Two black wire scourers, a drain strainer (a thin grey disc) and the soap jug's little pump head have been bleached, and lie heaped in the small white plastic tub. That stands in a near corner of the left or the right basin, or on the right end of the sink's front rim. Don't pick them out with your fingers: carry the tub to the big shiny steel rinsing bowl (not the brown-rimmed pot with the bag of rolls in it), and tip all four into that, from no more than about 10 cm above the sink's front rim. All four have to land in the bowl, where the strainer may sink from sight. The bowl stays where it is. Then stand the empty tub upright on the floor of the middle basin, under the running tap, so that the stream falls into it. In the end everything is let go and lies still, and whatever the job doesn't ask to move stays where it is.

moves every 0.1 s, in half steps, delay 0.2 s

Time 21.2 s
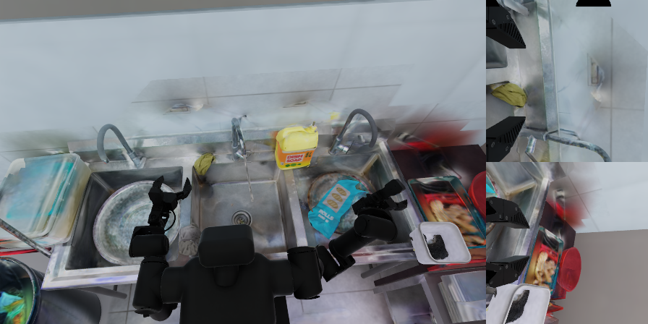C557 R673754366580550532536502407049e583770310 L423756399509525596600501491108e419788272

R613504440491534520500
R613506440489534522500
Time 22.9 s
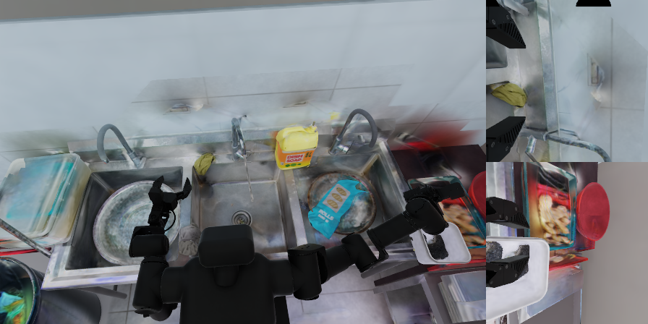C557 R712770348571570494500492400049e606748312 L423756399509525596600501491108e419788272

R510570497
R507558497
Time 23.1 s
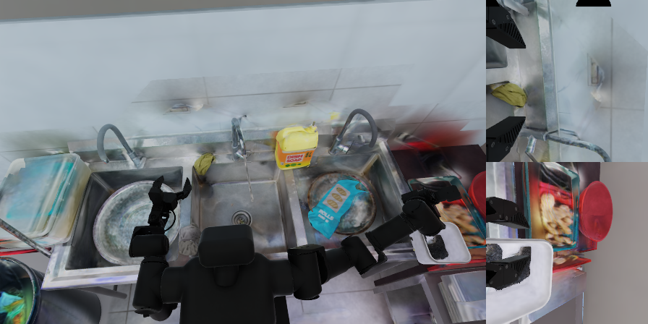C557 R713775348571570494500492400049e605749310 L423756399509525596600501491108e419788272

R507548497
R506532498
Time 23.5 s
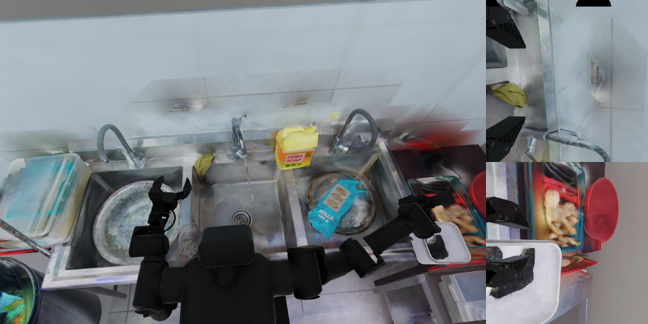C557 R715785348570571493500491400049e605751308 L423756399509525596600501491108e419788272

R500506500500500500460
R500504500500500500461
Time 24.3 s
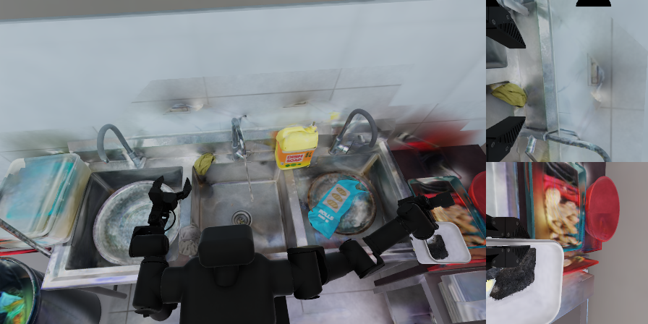C557 R715786348571570493499491400010e605752308 L423756399509525596600501491108e419788272

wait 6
R498494501
R498484501
R497458503
R498430501500498500490 Le475496494
R471420521504488492490 Le469494494
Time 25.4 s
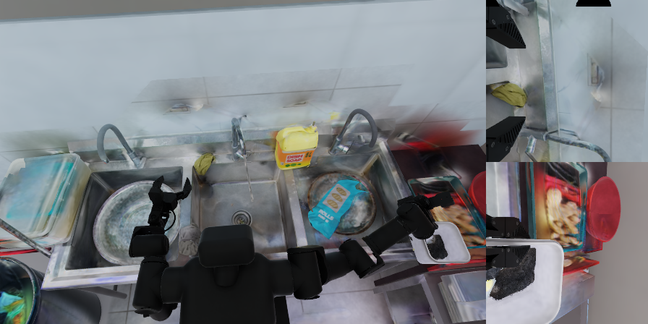C557 R714785348570572493500490400010e605751308 L423756399509525596600501491108e418787272

R439426539506478488490 L492504499
R403460552504470486490
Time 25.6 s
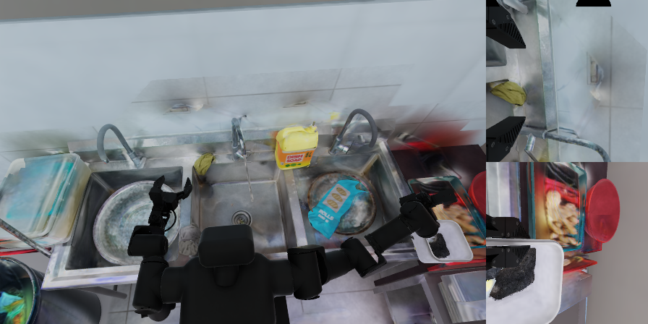C557 R712777350571570496503491400010e604752309 L423756399509525596600501491108e417787271

R388474552503468485490
R378492550500466487490 Le468492495
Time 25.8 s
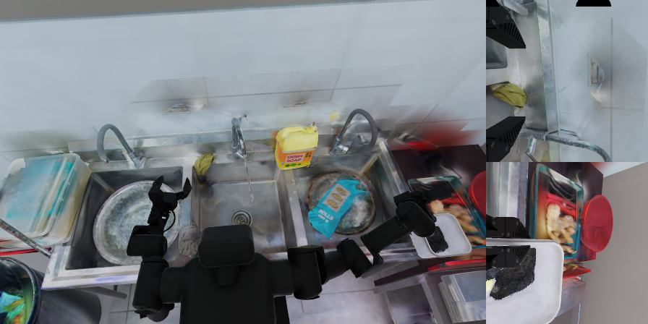C557 R702772355574567505514493401010e599758308 L423756399509525596600501491108e416787271

R377492545501466489490e450556461 Le464492493
R375496542501464492490e456546456 L494502499
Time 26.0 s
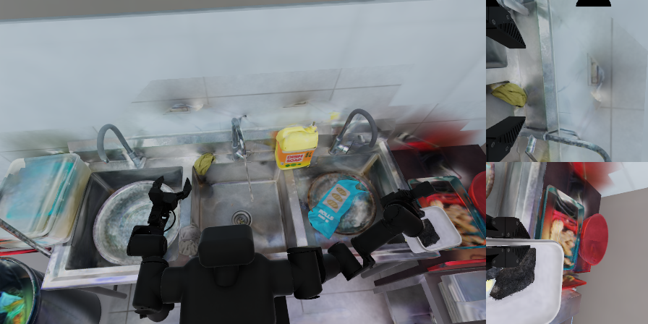C557 R689772361575564515526492404010e594764306 L424756399509525596600500490108e414787271

R375500536498464491490
R373500533497466493490
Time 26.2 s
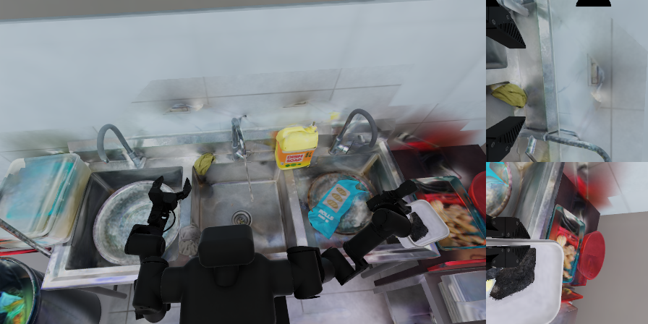C557 R676772366574563526539492408010e588770302 L423756399509525596600501491108e413786270

R370500533498464494490 Le468490495
R370500533499464496490e480520449 Le464490493
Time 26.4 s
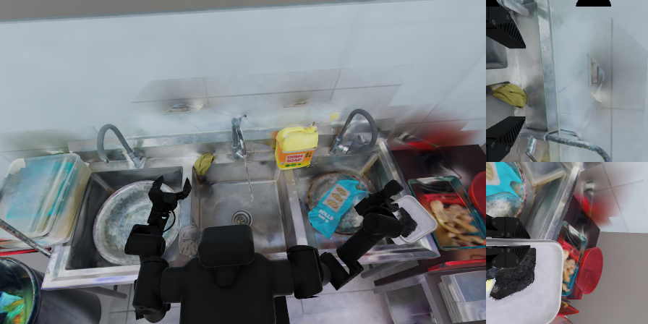C557 R662773370571561534550490414010e584774299 L423756399509525596600501491108e411786270

R371504525497466497490 L494502502
R368506521497464497490 L506496501500502497460
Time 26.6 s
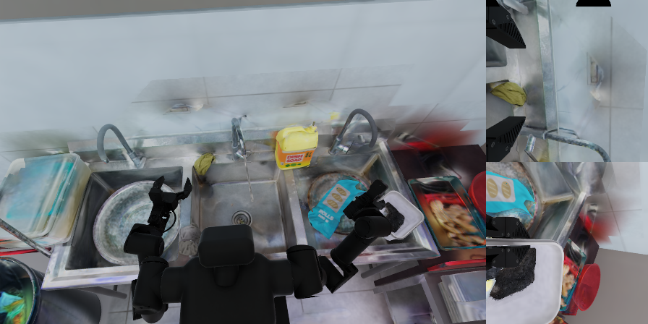C557 R649773374566561544561490421010e580776296 L423756399509525596600501491108e410785270

R368502521497462497490e499506447 L510492500502506496460
R367502517496462495490e513496440 L517484496505512491460e468490490
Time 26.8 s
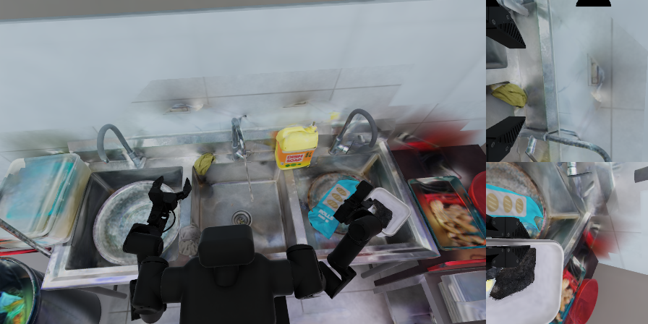C557 R635774376560561552571490430010e579778291 L424756399509525596600500490105e409785270

R368504514495464497490 L522478495506518485460e464488488
R366504513495462497490 L522476492505520483477
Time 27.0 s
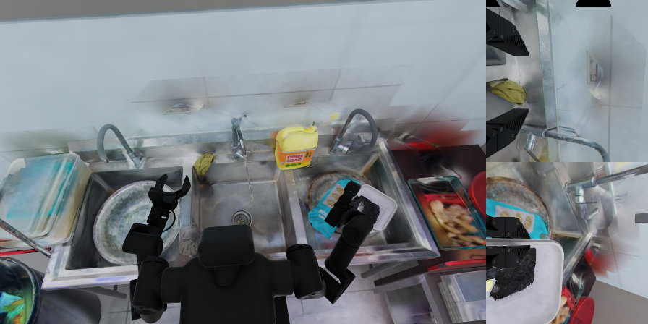C557 R621775378553561559580489441010e578778286 L426754399515522596599497485072e408785269

R365502514497462497490e527484460 L527466489505522481487
R365500508497462497490e541476459 L533458484504524479495
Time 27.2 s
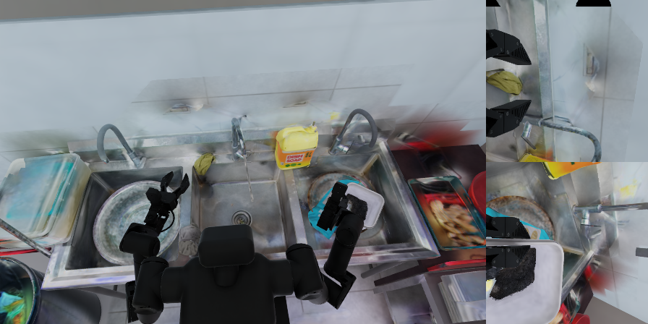C557 R610775379547562563585488449010e579777283 L429752398522521595598493479058e406784268

R363504502495460497490 L533454481502524478500e476492514
R360504502496458498490 L543452473499524480500e474492519
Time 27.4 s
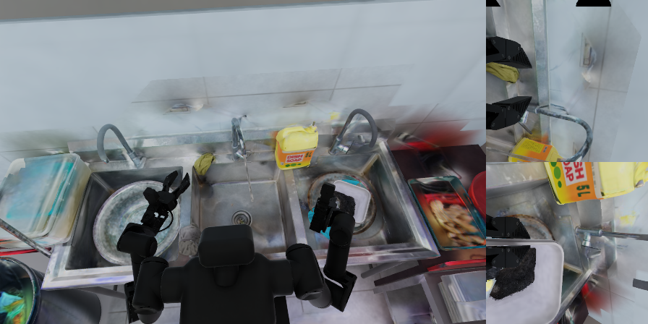C557 R593776381536563569592487464010e582776279 L434748396535517592593485468050e406784269

R362500501499460498490e544472503 L546456468497522484500
R362498498499460498490e558464512 L560468472494522492500
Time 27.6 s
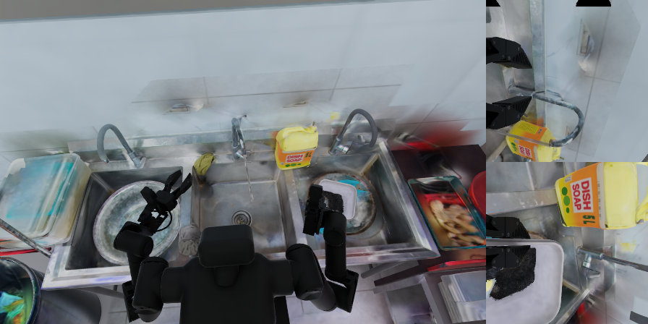C557 R579777381525564572597487478010e585774278 L439744393545514588588477459050e405784272

R363502492496458495490 L572484478489522499500
R359502491496456498490 L573502492485520507500e450476569
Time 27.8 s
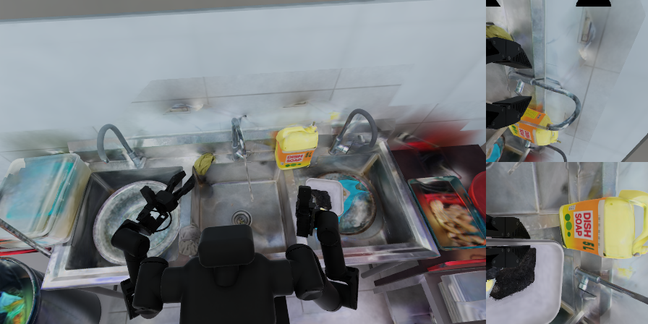C557 R565777381515565575599487491010e589771279 L445741389552514584584473452050e404784277

R360496492499458498490e539470564 L568518502483520514500e433462572
R363494490499458498490e537464575 L553534506478518520500
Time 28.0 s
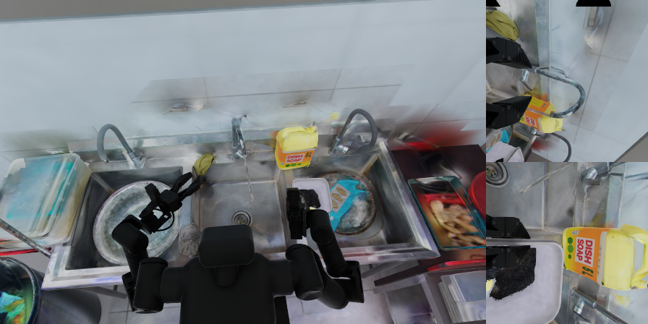C557 R550778380503566575599487507010e593769284 L453741388558519579580472448050e401782283

R364498484500456497490 L543534509478514523500
R362496482500458500490 L529532510479512525500e422430568
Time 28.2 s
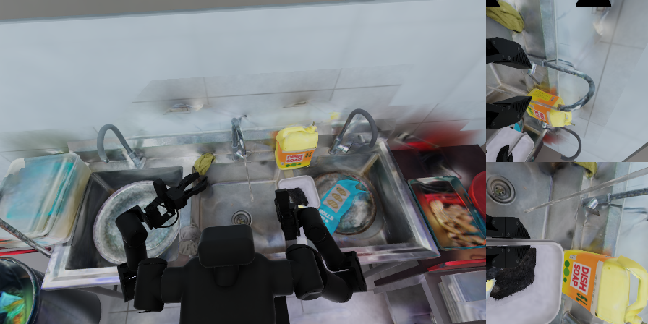C557 R536778379492567574597487522010e595767290 L459745389562530573579473444050e397779292

R361494481500458500490e485486597 L522534505480510526500e407414554
R363494480500458500490e478482600 L511542504480506529500
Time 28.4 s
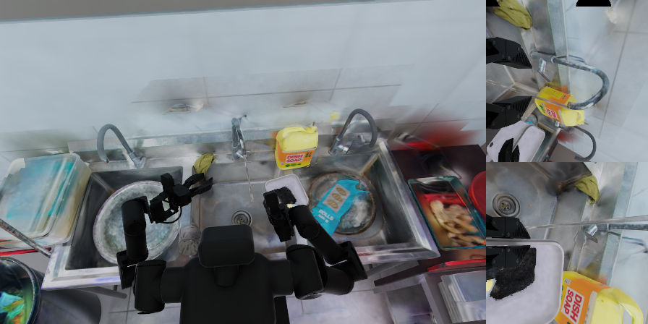C557 R522779376481568571592487536010e594766299 L464748390562540567578476442050e391773299

R369494477502458499490 L510540500479506528500
R364494471500456500490 L501536502477504529500e450408556
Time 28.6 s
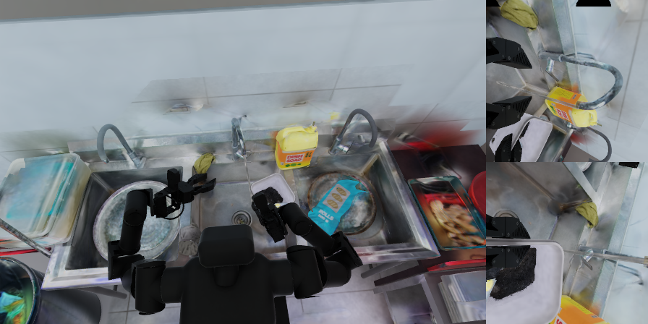C557 R508779374471568567586488550010e591766308 L465752390559550563579480442050e384765305

R363492467498456501490e441490589 L497534503477502529500e457404555
R379492471500460503490e452480580 L488532502480500526500
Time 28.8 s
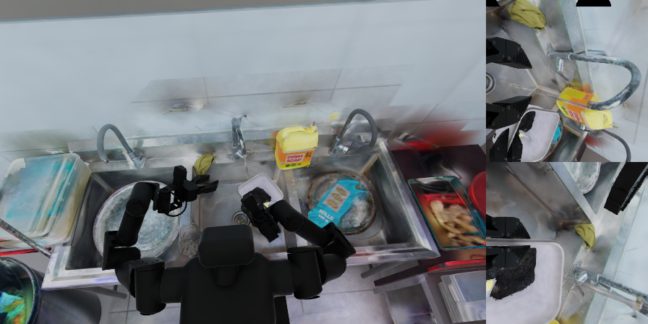C557 R494779371461569561577489562010e586765316 L467756390556560557579483441050e380757312

R399492476503466500490 L489528499483500524500
R431494484503478500490 L486518498487498516500
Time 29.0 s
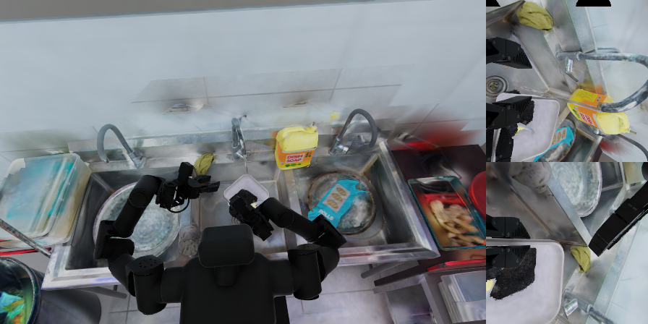C557 R481779367451569553567491574010e580765324 L468759390550569552579487440050e378749317

R454494488501486502490 L486512498490496510500
R483496498502494499490e500482523 L484506500494496505500e487474503
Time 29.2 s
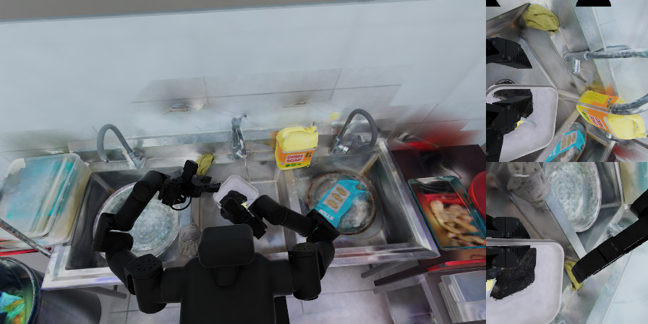C557 R473778364446569548560491579010e576764328 L468761390546574549579490440050e378746320

R495496504e509480518 L487502500496496501500e486480496
R503496507 L484500500497494503500
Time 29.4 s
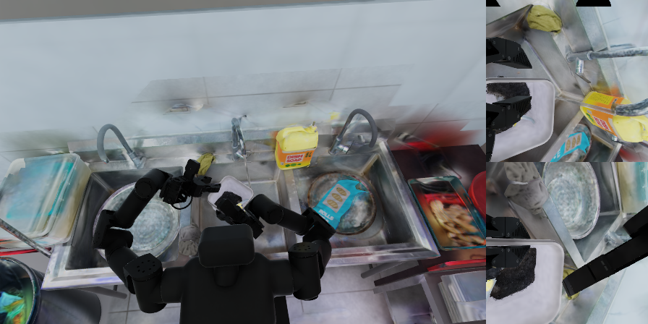C557 R470779363445569546558492581010e574763330 L468762390545575548579490440050e378744321

R501496504 L487500497
R504496505 L486500498
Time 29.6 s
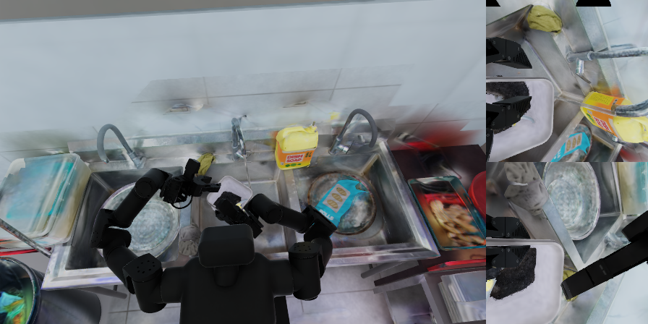C557 R470778364445569547558491581010e575762331 L467762390544575548580491440050e377742322

R504496505 L486500498
R503496503 L490500500
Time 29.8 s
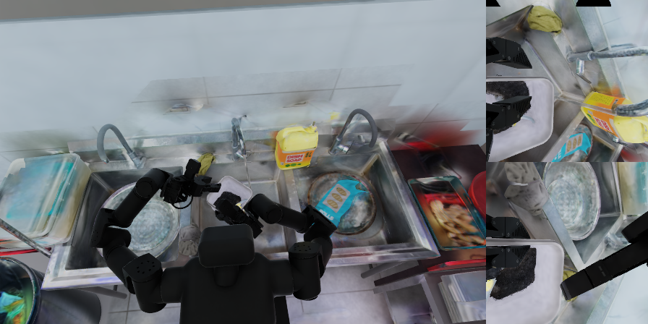C557 R470778364445569547558491581010e575762331 L467762390544576548580491441050e377742321

R500496503 L494500499
hold
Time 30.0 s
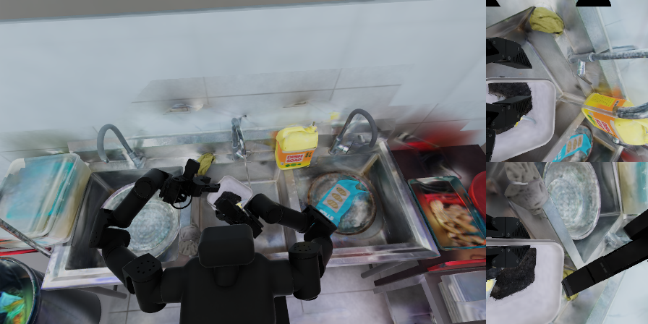C557 R471778364445569547558490581010e575762331 L466762390544576548581491441050e377742321

hold
hold
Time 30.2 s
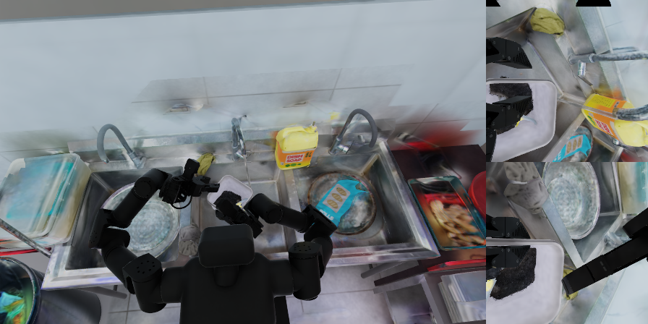C557 R471778364446569547558490581010e575762331 L466762390543576548581491442050e376742321

hold
L501510502
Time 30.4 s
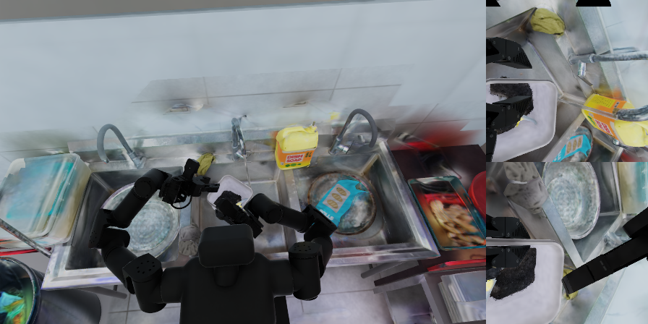C557 R471778364446569548558490581010e575762331 L466762390543576548581490442050e376742321

L504520505
L511546507
L513566510
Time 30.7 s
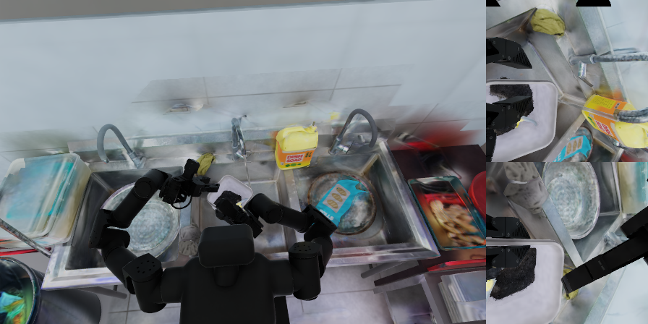C557 R471778364446569548558490581010e575762331 L466764390543576548581491442050e377743321

L514564504e505528483
L511550504e499516486
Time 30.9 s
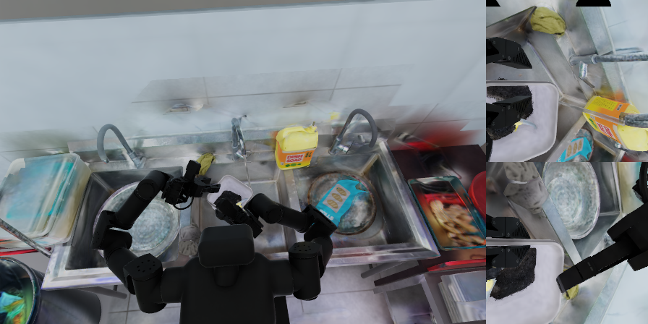C557 R471778364446569548558490581010e575762331 L467770392543576549581491442050e378747320

L506534501
L507524497
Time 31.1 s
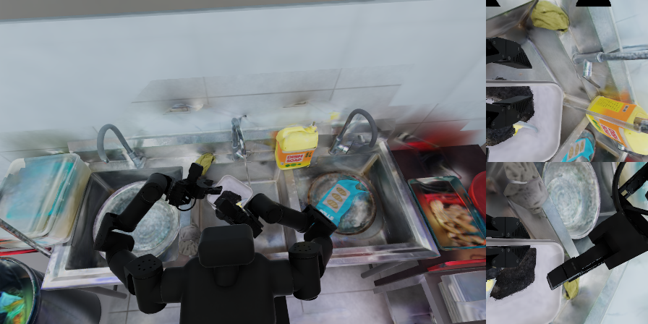C557 R471778364446569548558490581010e575762331 L468775393543576549581491443050e379749318

L506510498500502500460
L503502497500502500460
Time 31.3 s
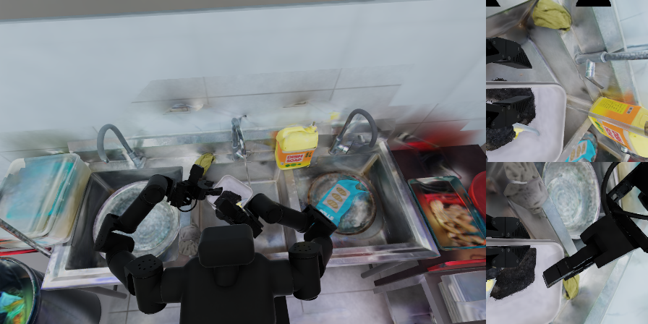C557 R471778364446569548558490581010e575762331 L468778393543576548581491443050e379750318

L502500499500500500460
L502500499500500500479
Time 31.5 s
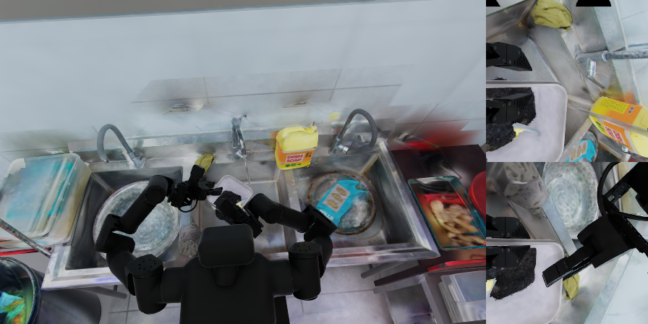C557 R471778364445569548558490581010e575762331 L468778393543576548581490442022e379750318

L500500503500500500491
L500500503500500500491
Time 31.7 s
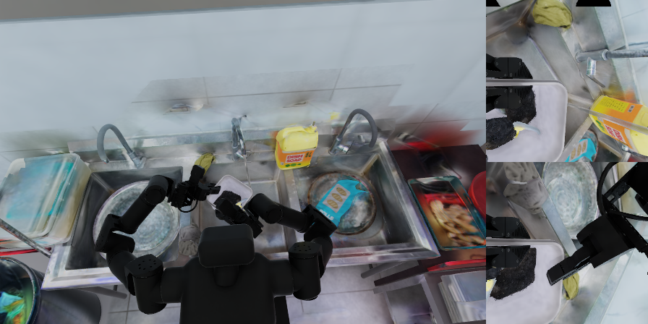C557 R471778364445569548558490581010e575762331 L469778392544576548581490442010e379750318

L498500501501500502491
hold
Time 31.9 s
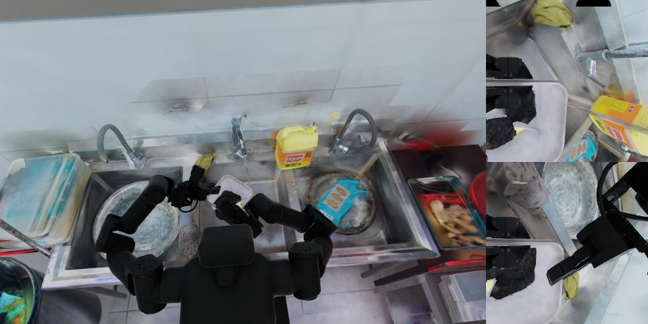C557 R471778364445569548558490581010e575762331 L469778392544576548581490442010e379750318

hold
hold
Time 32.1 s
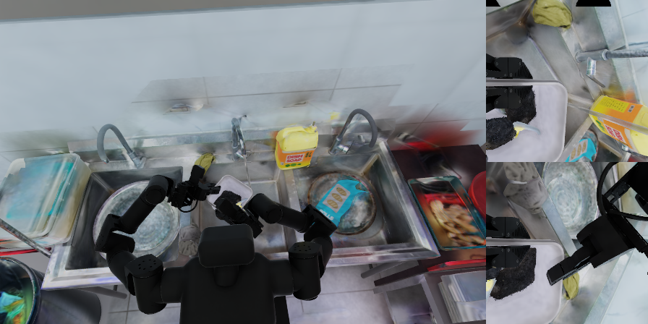C557 R471778364445569548558490581010e575762331 L469778392544576548581490442010e379750318

hold
R500500500500500500539
R500500500500500500539
R500502500500500500533
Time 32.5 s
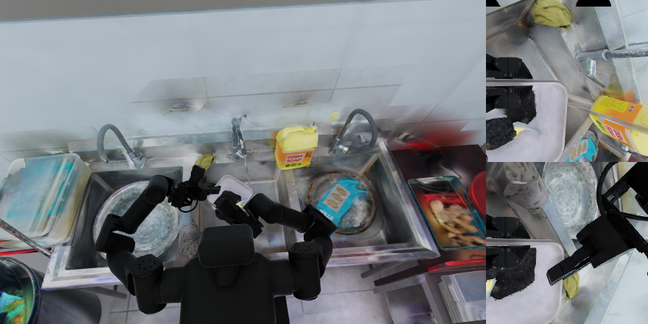C557 R471778364445569548558490581015e575762331 L468778393543576548581491442010e379750318

R500502500500500500515 L505498496
R502502499500500500505 L503498497
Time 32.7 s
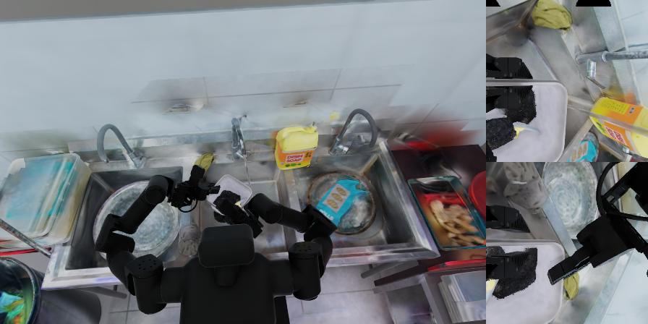C557 R471778364445569548558490581044e575762331 L468778393542576548581492442010e379750318

L503500500
L503500500
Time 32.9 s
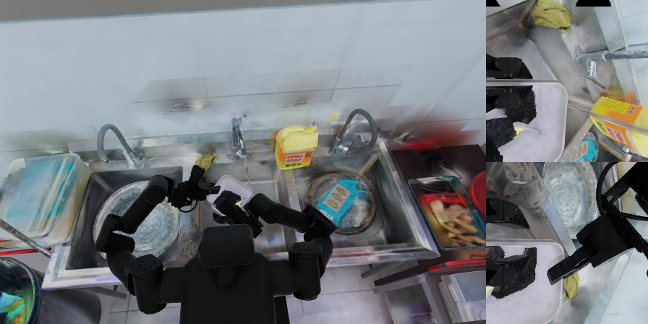C557 R471778364445569548558490581048e575762331 L468778393543576548581491442010e379750318

hold
hold
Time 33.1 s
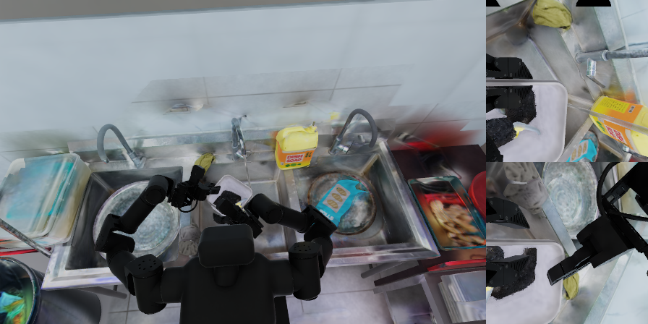C557 R471778364445569548558490581048e575762331 L469778393543576548581491442010e379750318

R502474499
R505448496
R530420515500510500500
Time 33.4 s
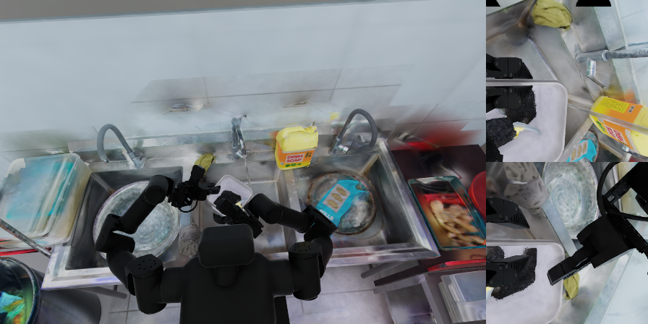C557 R471777363446570547558490581048e575761332 L469778393543576548581491442010e379750318

R557406529499518498500e550402552
R585424552500528497500e578396530 L487496506
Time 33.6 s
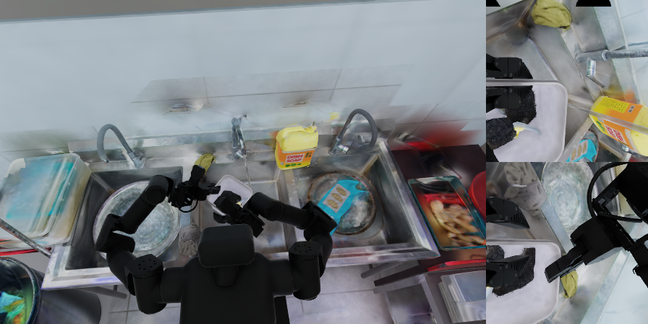C557 R472771363446570547559491580048e576757335 L469778393543576548581491442010e379750318

R607448565501534494500 L473494509501500504491e480476498
R603468558496534495500 L438484522504500512491e469456497
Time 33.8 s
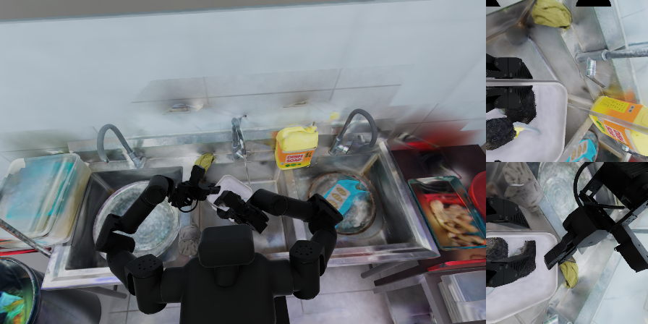C557 R481761368452571551567492574048e583747339 L469778392544576547580490441010e378749318

R591472555497532497500e566434480 L416480529507502518491
R561482538497522497500e553438486 L388474539508502522491
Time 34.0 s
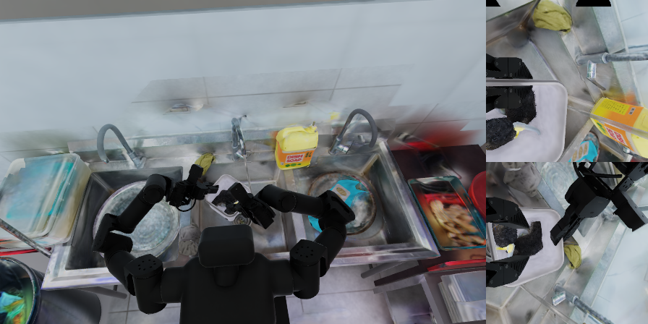C557 R492758374460573555575492566048e591740338 L463777394541577548580494441010e376746318

R541486526500512497500 L376466541508504522491
R518494509 L368462540509502524491e458432477
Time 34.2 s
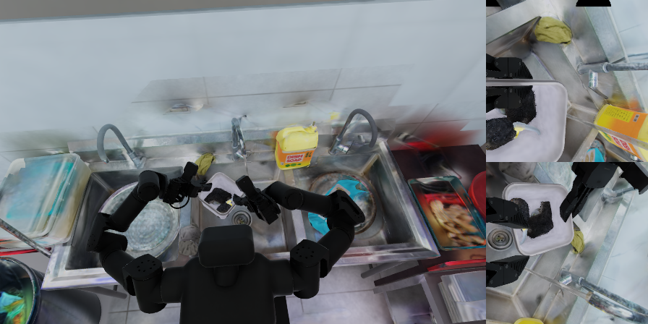C557 R499756378465574558580491559048e596735337 L453776397536580549580501439010e373741317

R507498505 L371464532509504524491e452428466
Re514464499 L368470524510506525491
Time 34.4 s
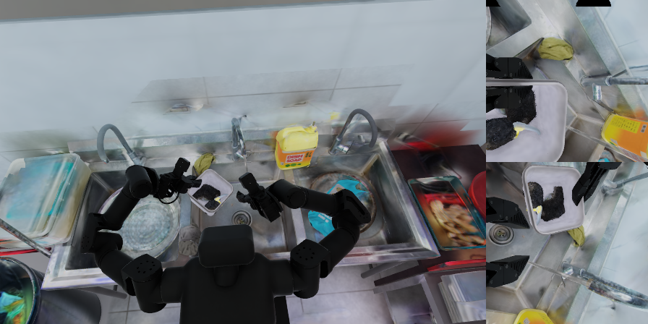C557 R501756379467574559581491557048e597732336 L439772402530581551578509439010e369735315

Re517458499 L372476516509508527491
R505496503 L371480512509508527491
